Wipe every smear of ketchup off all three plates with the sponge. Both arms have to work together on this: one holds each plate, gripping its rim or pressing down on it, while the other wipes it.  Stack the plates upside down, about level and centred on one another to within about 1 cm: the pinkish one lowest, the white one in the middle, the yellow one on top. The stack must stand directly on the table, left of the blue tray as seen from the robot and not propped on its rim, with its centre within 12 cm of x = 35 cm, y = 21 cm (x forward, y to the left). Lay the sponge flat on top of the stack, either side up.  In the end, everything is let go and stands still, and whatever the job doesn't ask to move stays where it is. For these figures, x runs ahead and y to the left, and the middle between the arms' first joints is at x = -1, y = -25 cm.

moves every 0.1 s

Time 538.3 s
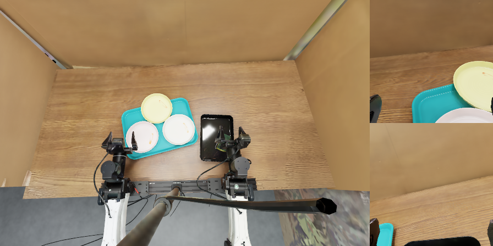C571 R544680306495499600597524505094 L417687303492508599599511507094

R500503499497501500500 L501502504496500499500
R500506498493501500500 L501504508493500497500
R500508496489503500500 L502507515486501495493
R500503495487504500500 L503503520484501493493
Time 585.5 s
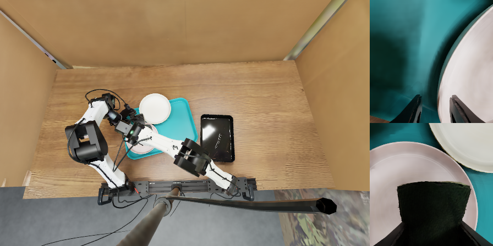C571 R439713307490594534595499530040 L412727320524596485581471448022

L505513493497499500500
L504511494496498499500
L504509494496498499500
L504509494497498499500
L503510494497498499500
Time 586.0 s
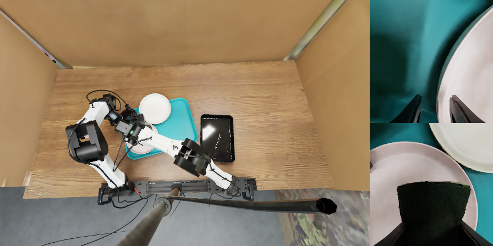C571 R439713307490594534595499530040 L412728319524596485581472448022

L504509494496498499500
L503508495497498499492
L503507497497499499492
L503507497498499499489
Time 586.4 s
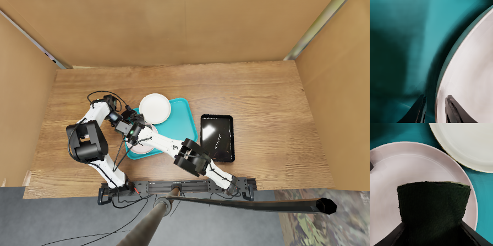C571 R439713307490594534595499530040 L413730318524596483581471450012

L502505498498500499493
L501503499499500500490
L501501500500500500493
hold
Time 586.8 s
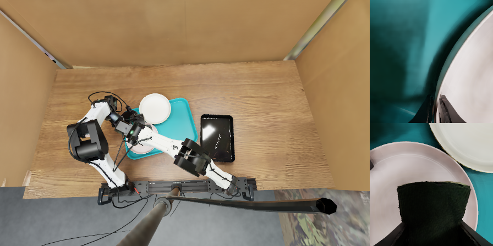C571 R439713307490594534595499530040 L413730318525595482581470450003

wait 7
R500501499
R500503499
R499507497
R499511496
R500514495
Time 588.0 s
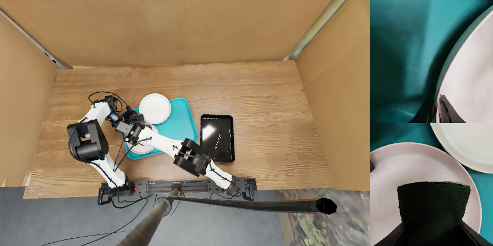C571 R438714308490593534595499530040 L413730318525595482581469450003

R500515493
R499515493
R498516492
R499517493
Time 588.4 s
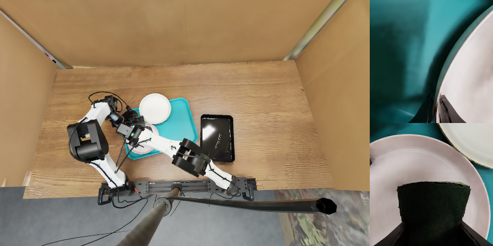C571 R438718306489593534595500531039 L413730318525595482581469450003

R500519494
R501523495
R501527496
R502527496
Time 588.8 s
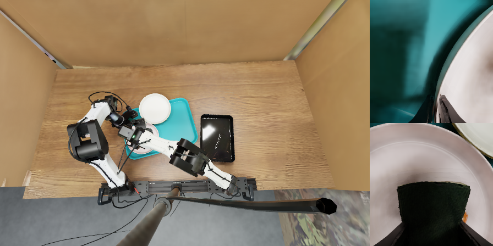C571 R437723306489593534595500531039 L413730318525595482581469450003

R503524496
R504516503
R505511509
R499510513
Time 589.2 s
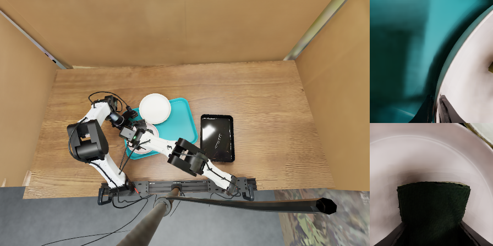C571 R437727306489593534595500531039 L413730318525595482581469450003

R493510517
R496509514
R502510508
R509510496
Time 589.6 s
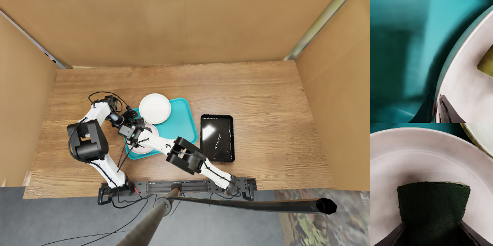C571 R435727308488593534595500531039 L413730318525595482581469450003

R512509489
R507509481
R503508475499501496490
R497508472499500496490
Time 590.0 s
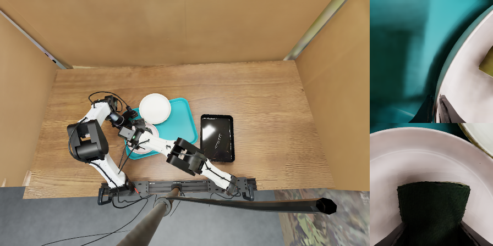C571 R435727308488592538596501530039 L413730318525595482581469450003

R492509470497500497490
R498509479496499498490
R504510490495499499490
R513511504495499499490
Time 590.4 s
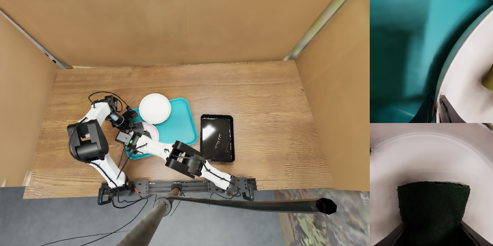C571 R434727304489592538595499530039 L413730318525595482581469450003

R518511511496499499490
R514507510496499498490
R511504509498500496490
R505495506499501496490
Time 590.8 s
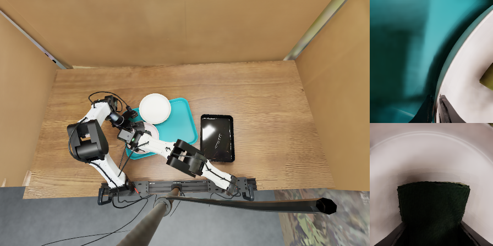C571 R435727304487593534595501531039 L414730318525595482581469451003

R498486503500501497490
R494473503
R492461503
R490451505503501503490
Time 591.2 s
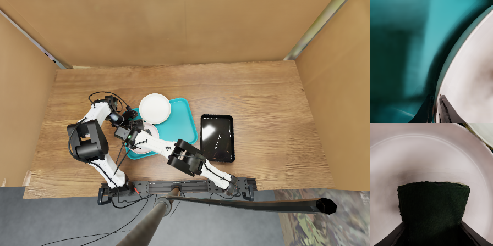C571 R436722304493595532595496531039 L414730318525595482581469451003

R490448506503501504490
R491461505503501504490
R501467507503503504490
R515471507502505503490
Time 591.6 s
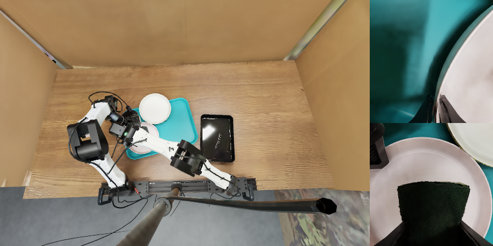C571 R435712305493594532595497530039 L414730318525595482581469451003

R527473510503508503490
R538473513503511504490
R540475516504512504490
R541478516504513504490
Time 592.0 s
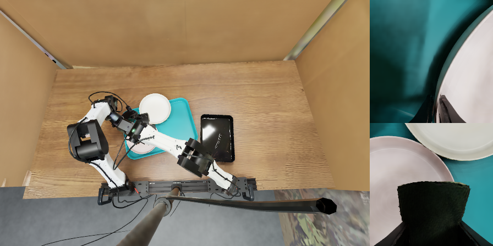C571 R445710307496595532597496523039 L414730318525595482581469451003

R542482515504513504490
R542483514504512503490
R542483514504512503490
R543483514504512503490 L499499500
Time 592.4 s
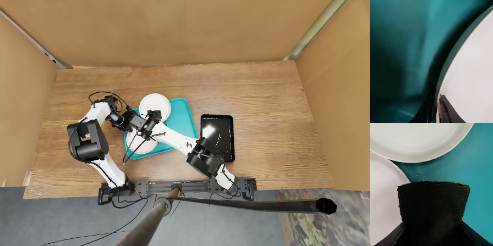C571 R458709310500595532599496512039 L414730318525595482581469451003

R541484513504512503490 L499498500
R541489514505512503490 L498492499
R541495513505512503490 L498486498
R533496510504509502490 L498485499
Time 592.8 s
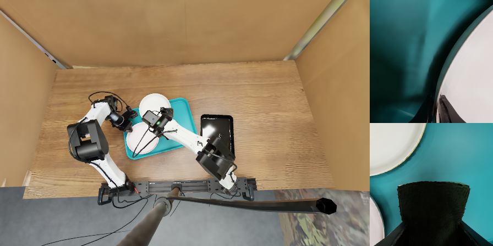C571 R471710314503594533600497500039 L414730318525595482581469451003

R532500510504509501490 L498472500
R533504511504509502490 L497461502
R527501508504508501490 L496463507504501501497
R521497506504506501490 L498459515507498500497
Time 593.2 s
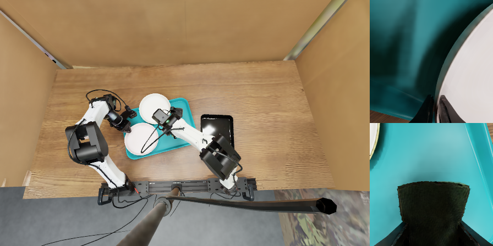C571 R481715317506595532600496491039 L413725315524595478581468451003

R513493506505504502490 L500456515506497499497
R510490505504503502490 L506462522507490498497
R508489505504503502490 L510470531510483498497
R505488504504502502490 L516477534509478496497
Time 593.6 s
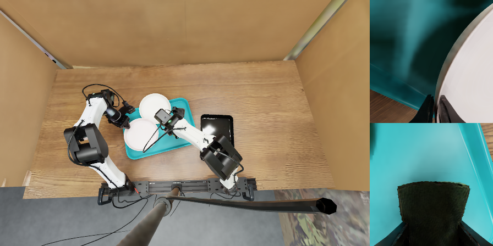C571 R483716317507594532599497489039 L413718319524595482585470456003

R504488504504502502490 L519480536509475495497
R503488504504502502490 L520481538509473494497
R503488504504502502490 L520481537508472493497
R503489503504501501490 L519481536507472492497
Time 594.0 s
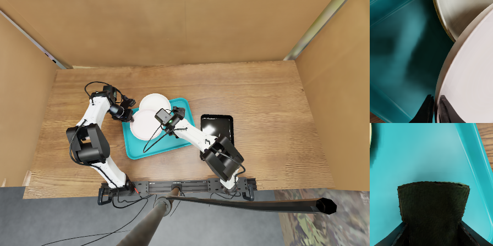C571 R484714318506594534599498488039 L418718330527596497594473478003

R503494502 L518481533506474492497
R502498501 L515481527505479493497
L513481523504482493497
L511482521505485494497
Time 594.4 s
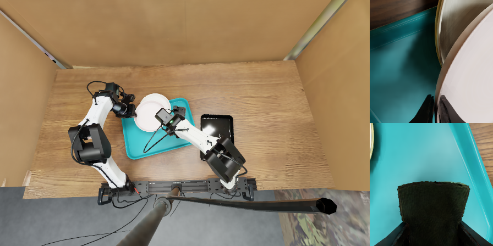C571 R484713318506593536599498488039 L421718335529596505596471495003

L510482520505487494497
L509483517504489494497
L509483515504490494497
L508483514504493495497
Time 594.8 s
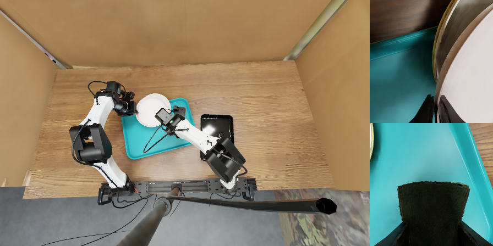C571 R484713318506593536599498488039 L423718339529595511595470506003

L508484513504493495497
L507484514505493495497
L507484514505494495497
L506485509503496496497
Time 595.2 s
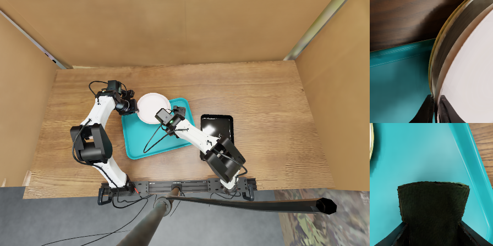C571 R484713318506593536599498488039 L424717342529594515594469512003

L505485506503498496497
L504485506503499496497
L503485506503500496497
L503485506504500496497
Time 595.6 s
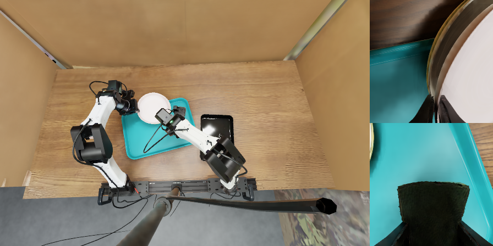C571 R484713318506593536599498488039 L425717342530594514594468513003

L503485506504500496497
L502486506503500497497
L502487506503500498497
L501490504
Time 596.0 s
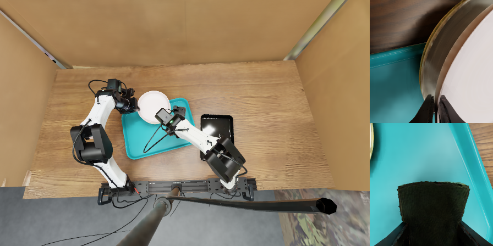C571 R484713318506593536599498488039 L426715344532593516593466512003

L500494500
L500495500
L500496500
hold
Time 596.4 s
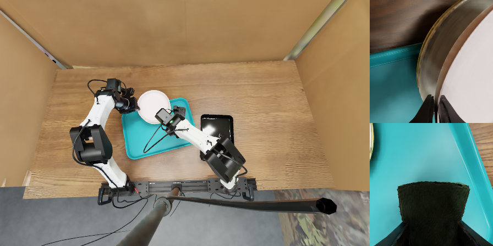C571 R484713318506593536599498488039 L426714344533593517593465512003

hold
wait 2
R500506500 L499503500
R500511500 L499506501
R500520500 L499512502
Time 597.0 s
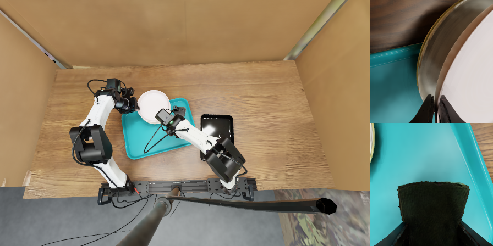C571 R484714319505593537599500488039 L426714344533593517593465512003

R501528499 L499518502
R502534498 L499524501
R504538497497500498490 L500530497497500500497
R504532497497500498490 L500531493495500500497
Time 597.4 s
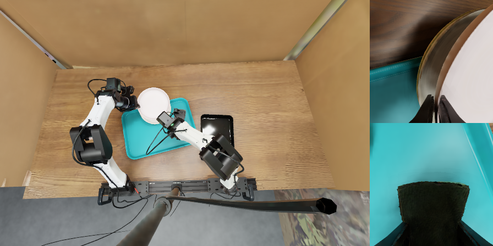C571 R483721319504593538599501488039 L426714347532592523593465510003

R504526497497500498490 L500531490493500500497
R502519498 L500529490493500500497
R502516498 L500528491493500500497
R502513498 L500527490493500500514
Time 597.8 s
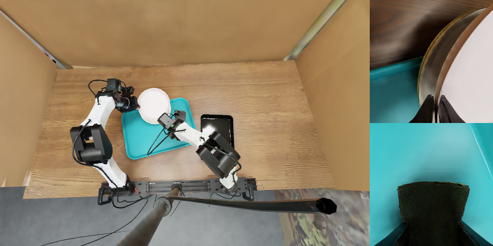C571 R484726319504593537599500488039 L426715347532592523593465510004

R502511498 L500527491493500500507
R502510498 L500527491493500500519
R502510498 L499527491493500500514
R502509498498500499515 L498528491494500500508
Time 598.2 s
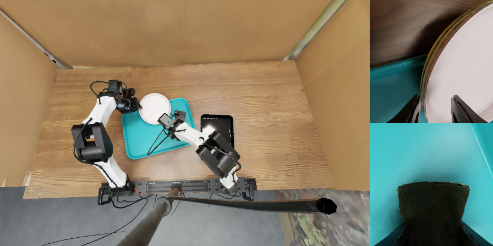C571 R484726319504593537599500488039 L426718346533592520593465511025

R502509498498500499515 L496523495496500500500
R501506498498500499520 L496517498
R501503498499500499511 L497516498
R500497499499500500505 L497514497
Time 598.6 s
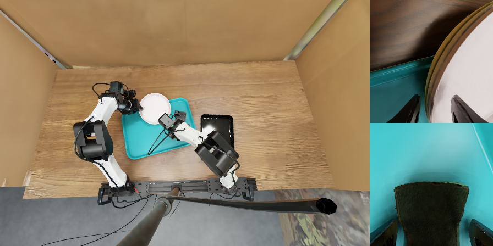C571 R484728319506593536599499487063 L426722346533593519593465511025

R500492499 L497512496
R499486499 L497511496
R497480501 L497510497
R494474504502500502500 L497510497
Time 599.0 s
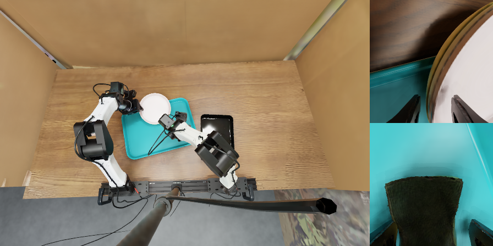C571 R486728317509594533599495488063 L426723346533593519593465511025

R491468507503500504500 L497509497
R489464508504500505500 L497509497
R489462509505500506500 L498508497
R489463509505500506500 L497505498499500501490
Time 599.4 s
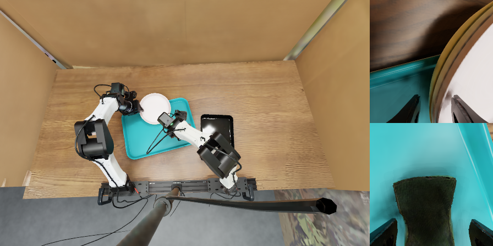C571 R486724317510594532599494488063 L426725345533593517593465512023

R490464507505500505500 L498502499500500501490
R490464507504500505500 L498501500501500501485
R490463507504500505500 L498501500500501501489
R490462507505500506500 L498497500500500501489
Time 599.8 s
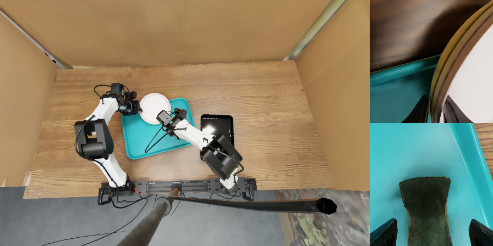C571 R486718317510594532599494488063 L426726345534593517593464511011

R490462507505500506500 L498493500500500501490
R491463506504500505500 L498485500500499501490
R491463506504500505500 L498478501
R491467506505500506500 L498475503
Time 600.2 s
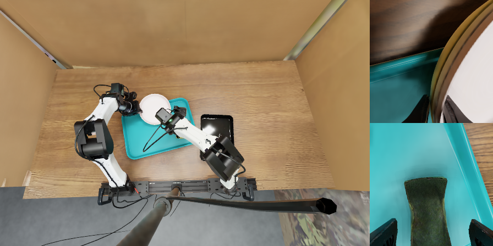C571 R486713317510594532599494487063 L426725344534593514593464512010

R491470506505500506500 L497474507504499502490
R492474505504500505500 L497476509505499502490
R492477505504500505500 L497477510505499502490
R492479505504500505500 L497477510506499502491
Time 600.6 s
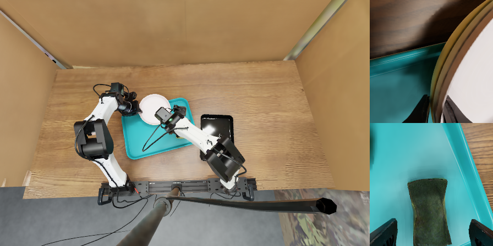C571 R486711318509594533599495487063 L426724343534593513593464512010

R493480504504500505500 L498478510506499501491
R493480504503500505500 L498478509506499501491
R494480503503500504500 L498478509506499501491
R493482503503500504500 L498479509505499501491
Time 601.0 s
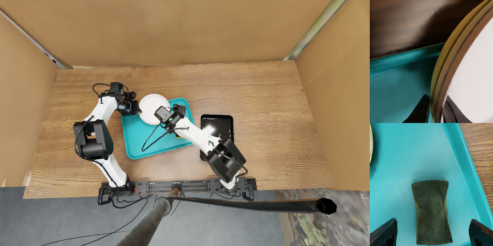C571 R485708319507593535599497487063 L425723343532594513593466512009

R495489502502500503500 L500482509505499500491
R498496500 L502487506504500499491
L503494502
R499501498 L503499501
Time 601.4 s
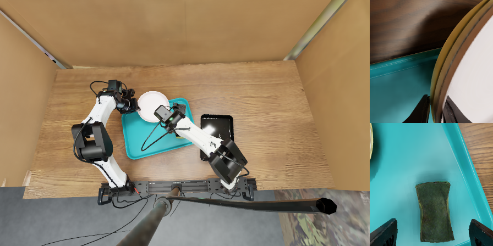C571 R484706319506593536599499487063 L425719345531594517594467512009

L503500501
L503500501
L503500501
L503500501
L502500501
L502501501
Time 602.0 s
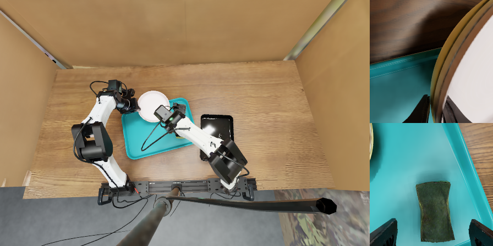C571 R484706319506593535599499487063 L425719345532593517593466512009

hold
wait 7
R505500500 L496494499501501503491
R509499499 L492487499502502507491
R515497498 L484474498505504512491
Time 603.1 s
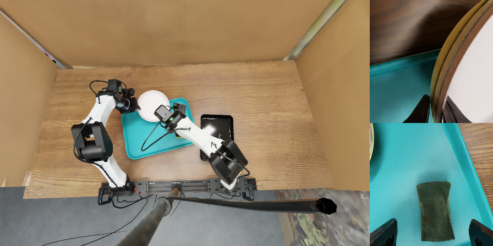C571 R484705319505593536599499487063 L425718345532593518593466511009

R522498497 L477463498507506518491
R520502497 L478463499508506517491
R521504496498498498500 L475461501510507519491
R522505495498498498500 L473462498509507521491
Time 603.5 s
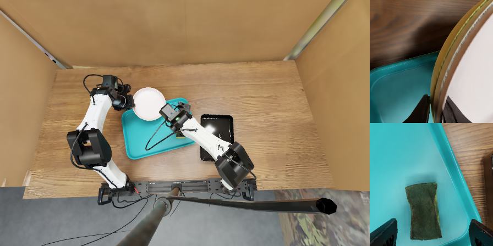C571 R490703319505593536599500485063 L419706346519595523598480504009

R519504496498498498500 L476471496506506519491
R520502496 L473470497508507521491
R522503496499498498500 L470470496508507523491
R527503495 L466470495509508526491
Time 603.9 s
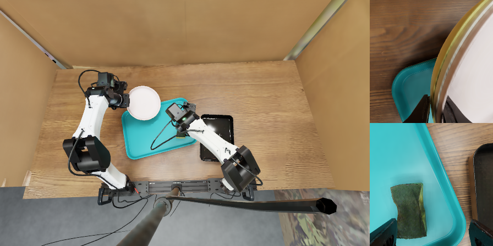C571 R496702318505593536599500485063 L414699346507595529600493498009

R527502496 L463470495509508528491
R527502496499497499500 L462474494509508528491
R526503495498497499500 L461480491507507529491
R526503495498497498500 L460486488505506529491
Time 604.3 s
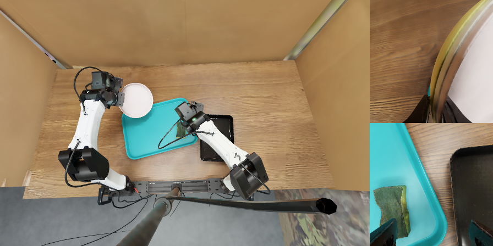C571 R505699318505593537599501484063 L406687348487589544597520488009

R525503495498497498500 L458488487505505529491
R526504494498497498500 L456489487505504530491
R526504493497497498500 L457489486505504530491
R526504493497496498500 L458490485504504530491
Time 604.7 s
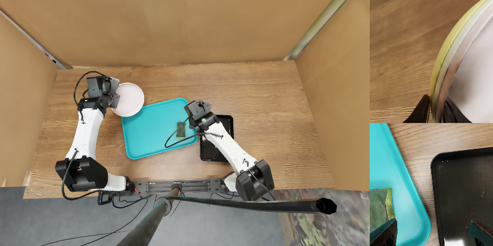C571 R512697318505592538599501484063 L398682348473579555590541486009

R526505493497496498500 L458492484503504530491
R527506492497496498500 L458493484503503529491
R526505491496496498500 L459494483502503529491
R525505491496496498500 L460496483502502529491
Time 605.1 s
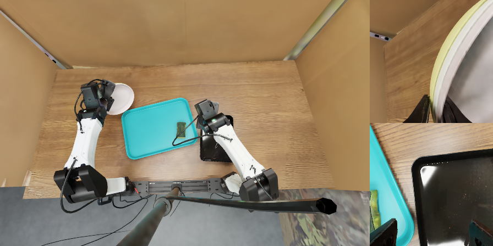C571 R521695317505592538599501484063 L388676348459561568574565486009

R525505492496496498500 L462498483502502529491
R525506492496496498500 L462503483502502528491
R524506491496496499500 L463508482501502528491
R524507491496496499500 L464513483500502527491
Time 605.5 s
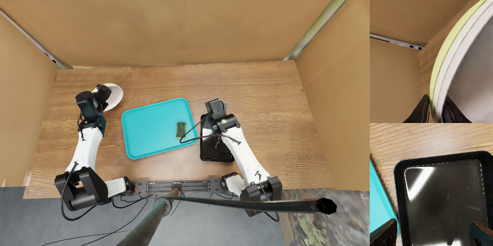C571 R530693317505592538599501484063 L378674347449540576554584492009

R524506491496496499500 L467516483500502527491
R523507491496496499500 L469517485500503526491
R522507491496496499500 L471521487499504525491
R522507491496495499500 L472530489498504523491
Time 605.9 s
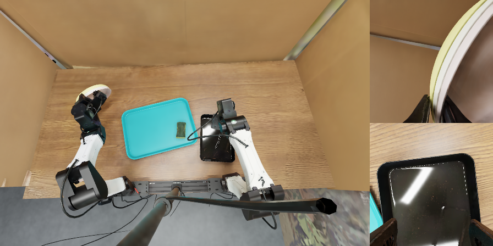C571 R537692316505592539599501483063 L370671345444517581531595502009

R521507491496495499500 L474537490497505522491
R513508492496495499500 L483535491494503514491
R507509493495495500500 L486533492493503512491
R503510494495496500500 L487525493497503512491
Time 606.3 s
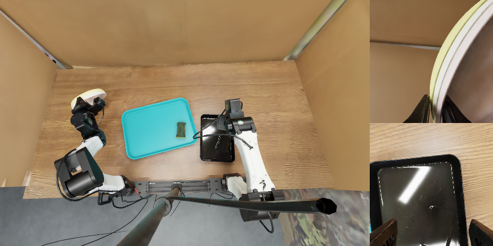C571 R543691315506592538599500485063 L364677344447504585513599503009

R504509495496497500500 L485523493499502512491
R502509496497497500500 L487527492496500508491
R502509496497498500500 L491528492495499505491
R500509496497498501500 L493524492496498504491
